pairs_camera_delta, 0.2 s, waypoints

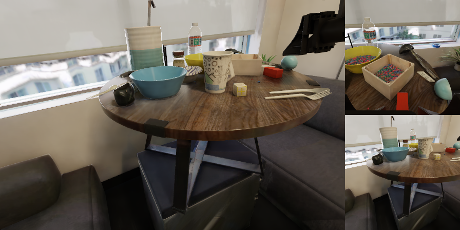R 388 -201 538, -30 -26 92, 95 -20 25, 54. Camera 189, -6 -88 -47

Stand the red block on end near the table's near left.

position x=+4 y=+35 z=+7 rotation rx=-5.4 ry=+1.5 rz=-0.8 grip=-1
